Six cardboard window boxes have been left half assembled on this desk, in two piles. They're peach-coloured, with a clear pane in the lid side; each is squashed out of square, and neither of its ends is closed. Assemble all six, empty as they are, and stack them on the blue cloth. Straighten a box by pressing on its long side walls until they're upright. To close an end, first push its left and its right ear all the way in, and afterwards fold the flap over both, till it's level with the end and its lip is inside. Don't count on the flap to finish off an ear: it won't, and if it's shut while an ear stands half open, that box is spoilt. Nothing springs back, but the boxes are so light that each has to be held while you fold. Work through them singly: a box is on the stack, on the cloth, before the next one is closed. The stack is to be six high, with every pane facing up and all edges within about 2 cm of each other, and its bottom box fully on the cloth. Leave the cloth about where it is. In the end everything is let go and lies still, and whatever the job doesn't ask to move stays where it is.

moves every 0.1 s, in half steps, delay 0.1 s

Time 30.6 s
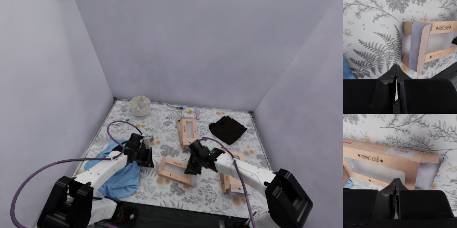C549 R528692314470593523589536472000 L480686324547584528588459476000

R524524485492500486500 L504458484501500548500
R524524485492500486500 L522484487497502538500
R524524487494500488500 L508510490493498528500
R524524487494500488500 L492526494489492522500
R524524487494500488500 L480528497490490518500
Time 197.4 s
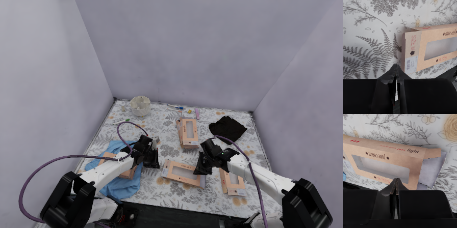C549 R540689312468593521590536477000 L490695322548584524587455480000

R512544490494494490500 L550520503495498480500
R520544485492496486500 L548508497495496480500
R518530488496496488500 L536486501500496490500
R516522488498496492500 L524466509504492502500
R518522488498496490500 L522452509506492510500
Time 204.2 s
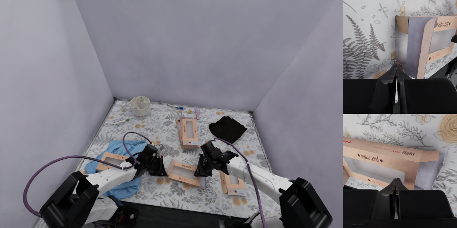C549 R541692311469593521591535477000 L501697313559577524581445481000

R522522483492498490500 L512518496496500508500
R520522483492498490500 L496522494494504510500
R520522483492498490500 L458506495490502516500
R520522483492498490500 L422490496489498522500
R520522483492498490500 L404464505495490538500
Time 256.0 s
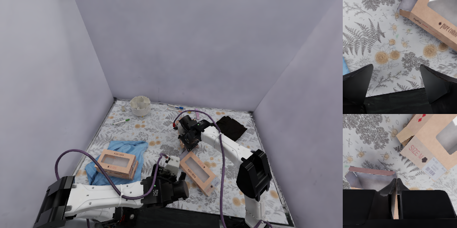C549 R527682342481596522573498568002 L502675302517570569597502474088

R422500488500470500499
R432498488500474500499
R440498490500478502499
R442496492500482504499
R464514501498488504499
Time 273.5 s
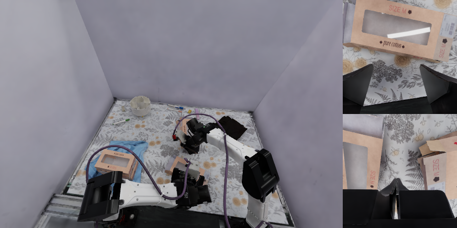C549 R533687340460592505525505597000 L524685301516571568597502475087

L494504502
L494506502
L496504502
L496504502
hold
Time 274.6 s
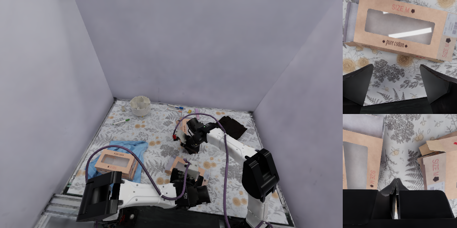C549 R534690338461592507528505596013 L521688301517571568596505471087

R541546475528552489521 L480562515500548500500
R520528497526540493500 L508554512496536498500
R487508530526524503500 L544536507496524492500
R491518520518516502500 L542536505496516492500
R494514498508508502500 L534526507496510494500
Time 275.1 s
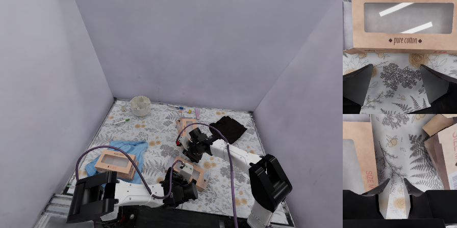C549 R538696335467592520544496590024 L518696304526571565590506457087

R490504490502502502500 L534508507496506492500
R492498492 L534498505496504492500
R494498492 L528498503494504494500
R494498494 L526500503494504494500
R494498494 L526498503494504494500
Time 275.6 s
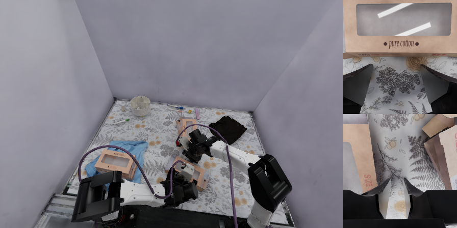C549 R538697335466592521544496590024 L519697304528571565590506456087

R494498492 L526498501494504494500
R494498494 L526498501494504494500
R498498496 L524498501496504494500
L518498502
R504498500 L510498500
R504494502 L504500500
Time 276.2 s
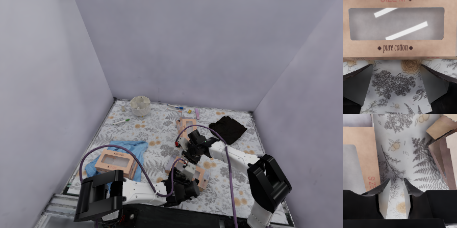C549 R537697334466592520545497589024 L522697304530571563589503454087

R502492504
R502492504
R502494502
R502496502
hold
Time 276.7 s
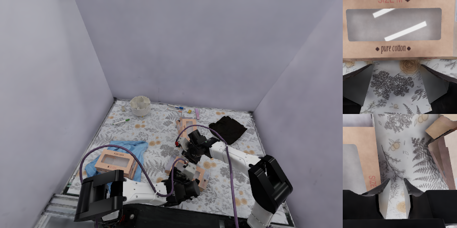C549 R537696334466591521545496589024 L522697304531571563589502454087

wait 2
R502500496502502500500 L502498508
R502498492502502498500 L506498516502498500500
R497500480498502500500 L511492520504496496500
R489500472494500502500 L515484520508496492500
R485506460488498504500 L517478520510496490500
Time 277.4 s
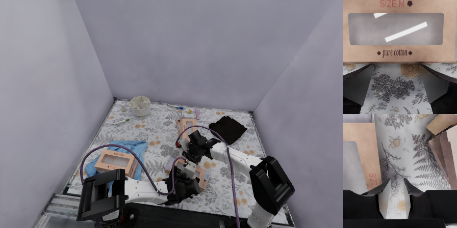C549 R537696333467592522546495589024 L523697306530571564589502455087

R483512454484496504500 L519474522512494488500
R482516442478494507500 L521468527514490484500
R478520431474490507500 L521460533516484482500
R470518423470480509500 L515462536518474484500
R462518417466470511500 L507462536520464487500
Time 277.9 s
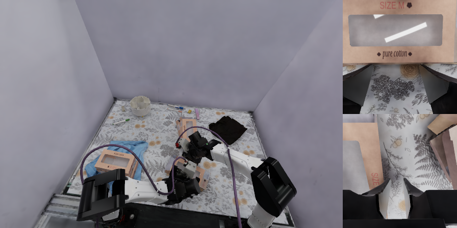C549 R537696333466591523546494589024 L523697306530571564589502455087

R460518419464462509500 L511464534522458487500
R458516421462458507500 L515464532524456489500
R458518421462462507500 L519466534524458487500
R460522423462466507500 L521468535522462485500
R465522445472472507500 L517478526516472486500
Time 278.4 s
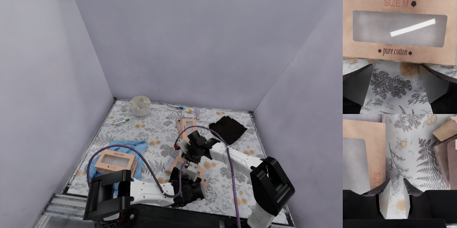C549 R536695332465592519534494594024 L523696305518571569594509467087

R467520467482478504500 L508488518510478488500
R476514491490482504477 L500490504506484490500
R486510512496486504477 L488492488502488494500
R497500526494488502486 L483480478502492498500
R509488540494492500500 L477466471502496502500
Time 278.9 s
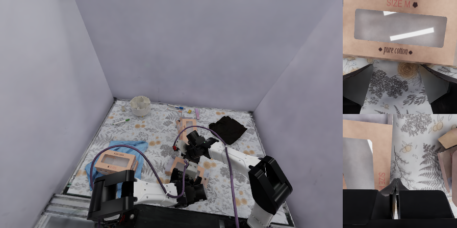C549 R534694334463592517529494595000 L522696304515571569596506472087

R507464548496494500500 L489440474500500500500
R503446544498498502500 L508410482498500492500
R499462524496496500500 L510420492500500490500
R498486506492494500500 L500450492
R504512492488494496500 L482484490
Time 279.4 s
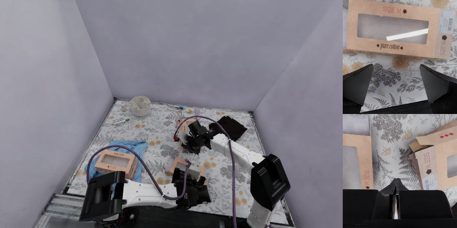C549 R534685341462590521530491595000 L526685302520570569596501472087

R504518490488494496500 L478500491498500508500
R500516496490494498500 L480498491498500506500
R498516500492494500500 L484498490
R498514502494496500500 L486496492
R500510500 L492494492
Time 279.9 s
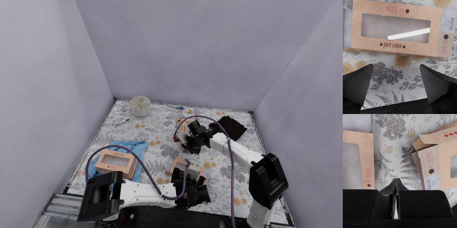C549 R535687341463591516529494596000 L524686302517571569596504472087

L496494494
R496496500 L498498496
R498496502
R498498500 L498504500
L498504500
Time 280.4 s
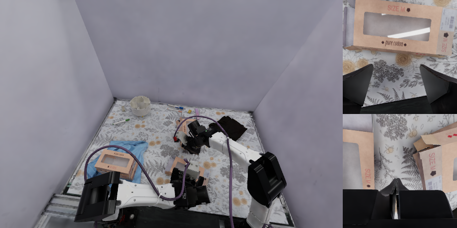C549 R535687340463591515528495596000 L523685301518571568596503472087

L498504500
hold
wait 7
R510514490498516504524 L494524508500514498500
R517528480498532506524 L486548516500528498500
R517548476496530504521 L484564516500526502500
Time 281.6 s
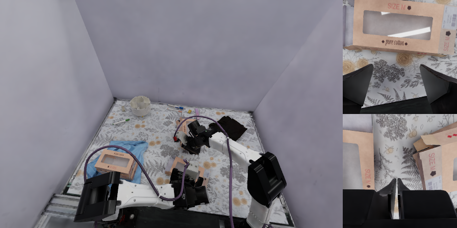C549 R535690339463592515531497595023 L520689301520572567595504468087

R514552482496524500500 L502558516500518500500
R500536498504514500500 L526538515502512496500
R496532498506508500500 L526536515500508496500
R498526490502504500500 L522522517500504498500
R496514486498500500500 L526502517502500496500
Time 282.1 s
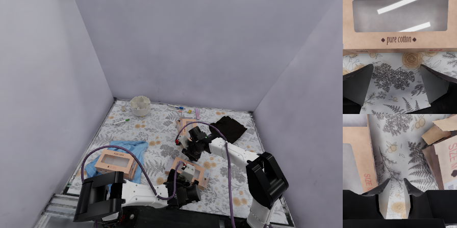C549 R537697336463592516539499592024 L520697302525572565592504460087

R494506490 L524494513
R496506490 L520494511
R498506492 L520496511
R498504492 L520494511
R498506492 L520496511
R498506492 L518494512
R498506492 L516494510
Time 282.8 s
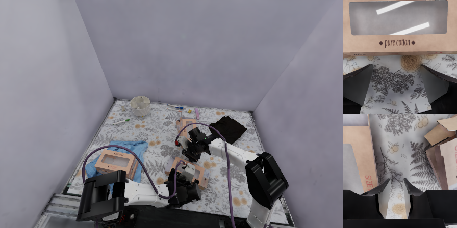C549 R536697336463592516539499592024 L522697303525572565592503460087

R498504492 L510494508
R500504494 L504496506
R502504496
hold
hold
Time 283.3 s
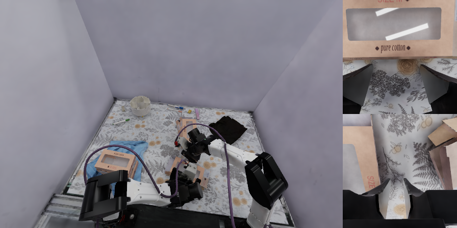C549 R536698335463592515539500592024 L523697304526571565592503460087

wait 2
R502494496502502500500 L502500508
R502492492504502498500 L504498516502498498500
R499494478498502498500 L509494520504496496500
R495490472494500500500 L513486520508496492500
R493490460490498502500 L517480520510496490500
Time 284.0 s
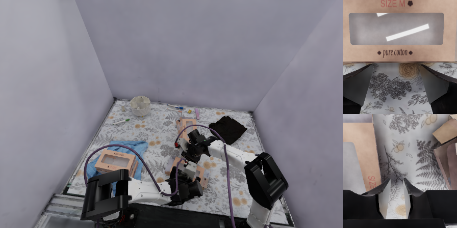C549 R536698333464592515540500592024 L523697306525571566592503461087

R493496448484498502500 L519476522512494488500
R490498438480498503500 L521472525514492486500
R488500430476496503500 L523468529516490484500
R488500430476496503500 L525468529516490484500
R488502430476496503500 L525466529516490484500
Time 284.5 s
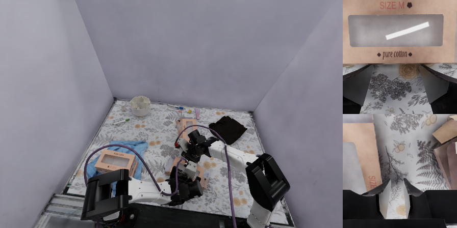C549 R536698333463591516540500592023 L523697306525571566592503461087

R487504444480496503500 L519476522512494488500
R485506458484496502500 L514484512506496492500
R487506456484496502500 L514484512506496492500
R487506456484496502500 L514484512508496492500
R487506454484496502500 L514484514508496492500
R487506454484496502500 L514484514508496492500
R487506454484496502500 L514484514508496492500
R487504454484496502500 L514484512508496492500
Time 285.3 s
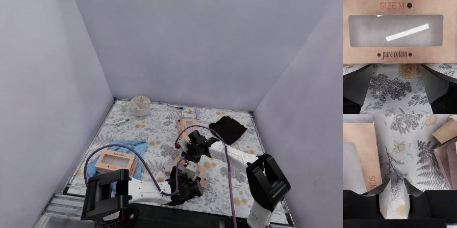C549 R536698333463591517540499592023 L523697306525571566592503461087

R487504456484496502500 L514484512508496492500
R487504458484496502500 L514484514508496492500
R487504460484496502500 L514484514508496492500
R489504462484496502500 L514484514508496490500
R489504462484498502500 L514484514508496490500
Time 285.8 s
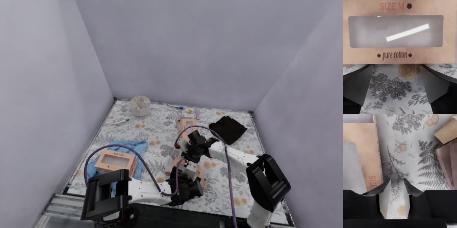C549 R535698333463591517540499592023 L523697306525571566592503461087

R489504462484498502500 L514484514508496490500
R489504462484498502500 L514484514506496490500
R489504462486496502500 L514484514508496490500
R489504462486496502500 L514484514508496490500
R489504462486496502500 L514484514506496490500
R489504462486496502500 L514484516508496490500
R489504462486496502500 L514484514508496490500
R489504462486496502500 L514484514508496490500
R491502454484498502500 L519478522510494488500
R491498446480498501500 L523474527512492486500
R490500432476498503500 L527468533516490482500
R488500420470496503500 L531460539519488479500
R488502410466496503500 L533456545521486475500
R485502404462496503500 L535452551523484473500
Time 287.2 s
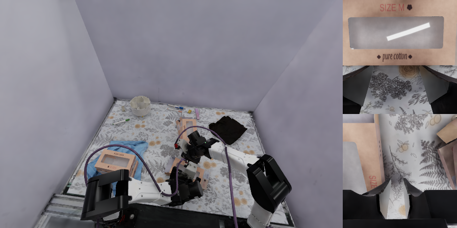C549 R535698331463591516540500592023 L523697305525571566592504461087

R485502404460496505500 L537450553523484473500
R485502402460496505500 L539448555523484471500
R485502402460496505500 L539448555523484471500
R485502400460494505500 L539446555525484471500
R485502404460494505500 L539448555523484471500
R485500406460494505500 L539448555523484471500
R488498428470496503500 L533458545519486475500
R491498450478496503500 L527468535515490480500
R489500460484496502500 L523476527510492486500
R489504472488496502500 L516486518506496490500
R489504472488496502500 L517484520506496490500
R489504472488496502500 L517484520506496490500
R489504470488496502500 L517484520506496488500
R489504470488496502500 L517484520506496490500
R489504470488496502500 L517484520506496490500
R489504470488496502500 L517484520506496490500
R489504470488496502500 L517484520506496490500
R489504470488496502500 L517484520506496488500
R489504470488496502500 L517484520506496488500
R489504470488496502500 L517484520506496490500
R489504470488496502500 L517484520506496490500
R489504470488496502500 L517484520506496490500
R489504470488496502500 L517484520506496490500
R500496498496496498478 L492492500504496498500
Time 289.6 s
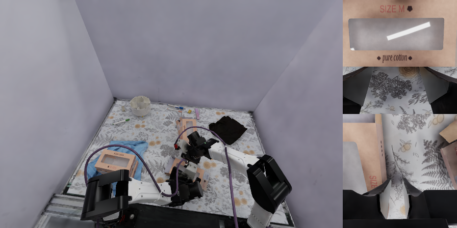C549 R535698331463592515540501592018 L523697305525571566592504461087

R511486524502496496478 L468500483500494506500
R521476537500496496486 L467482477502496506500
R532464561502498496500 L467464473504496506500
R530438575506504500500 L479430471502500500500
R532416583508512500500 L493404474498502496500
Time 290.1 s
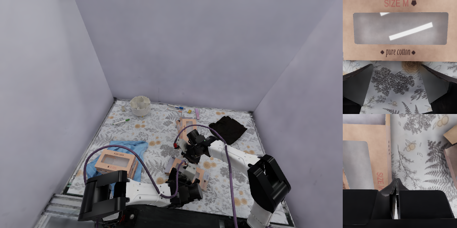C549 R535692333462592511540505592000 L521693302523571566592506461087

R526412565506526506500 L497414478486504494460
R521418545504540510500 L493440476474508499460
R534454513500560512500 L483472476462514503460
R546466497500574516500 L479486481456518505460
R563472480503594520500 L480494495450520505460
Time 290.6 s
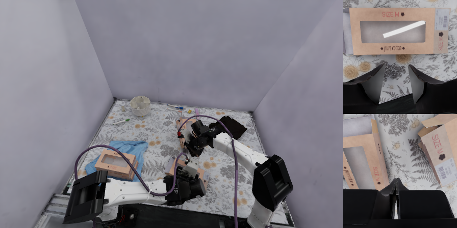C549 R538684331460590515561514578000 L522683303527579555591498458018

R573474480507608520500 L482496502444520501471
R579478474507622524500 L482496516440520498493
R581482468505630526500 L481498523436520498500
R583488462505630528500 L483504526434520496500
R583490460505628528500 L485504524434520496500
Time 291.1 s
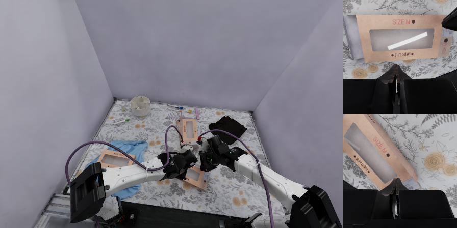C549 R550684313463588530591528530000 L519681314530590532590484460000

R581496458503616522500 L489502522440518494500
R579502456500606516500 L492498518446516491500
R567506472502588512500 L496506506454516491500
R559514478504576508500 L496514496458514493500
R540524497504554506500 L502522484466512493500
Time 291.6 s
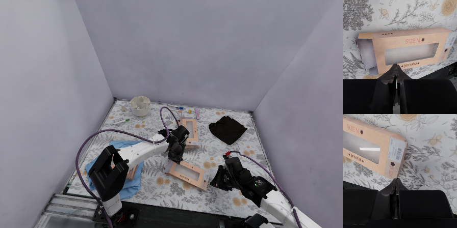C549 R560686297470585544588542478000 L517684326533594508589472464000

R524532511504540504500 L505524480474510493500
R517522526506526500500 L507512476482508492500
R513508536512518496500 L509502476488506492500
R511492544516514494500 L507496478490506492500
R513490544518510494500 L507496480490504494500
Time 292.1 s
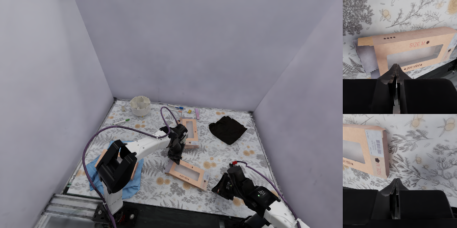C549 R561691293472585544582545465000 L517687326534594500588469464000

R517492542516510492500 L505496480490504494500
R519492542516510490500 L505496480490504494500
R517494536514508490500 L506496482492504494500
R517494528512508492500 L502498486494502498500
R513492522508504494500 L500500488
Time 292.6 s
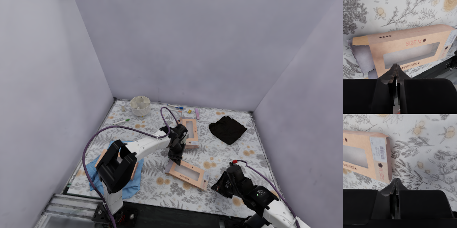C549 R562691297476584548582544464000 L518687324537593497586465464000

R506492514506502496500 L496502492
R502494506 L496502492
R498492502 L496502494
R496492500 L496502494
R494492500 L496502496
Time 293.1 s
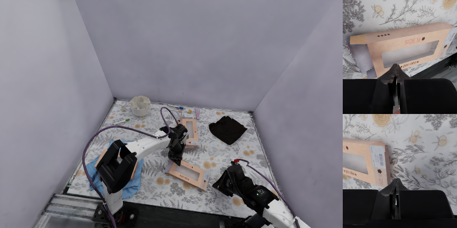C549 R564690299478583551582544464000 L518687324536593496586465464000

R496494500 L498502498
hold
hold
R498500496
R498500496
hold
R498502496
R500502496
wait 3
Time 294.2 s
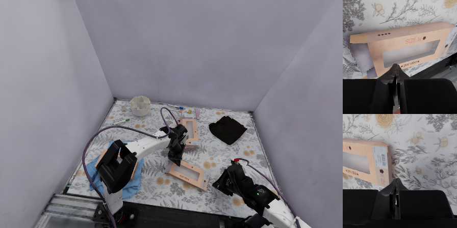C549 R563690299478583551583544464000 L518687323536593496587465464000

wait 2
R492522510500500504500 L496522500500504500500
R489546520500502506500 L494544498500506500500
R477552527500502514500 L492552496500506502500
R469552527501502522500 L496546502502506502500
R465536521503502524500 L498538508504506504500
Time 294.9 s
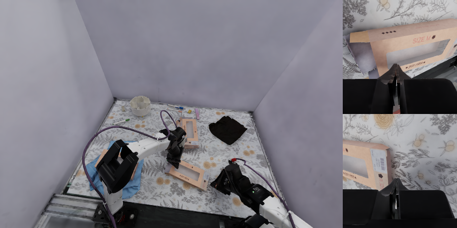C549 R561697300475584548582545464000 L515693321533594493587466465000

R460518517507502524500 L494534512504506506500
R471496521506504512500 L492526510506506504500
R485480522504508500500 L490518508508506502500
R487468522502508490500 L490520508506506502500
R485458524500508486500 L490522508506504504500
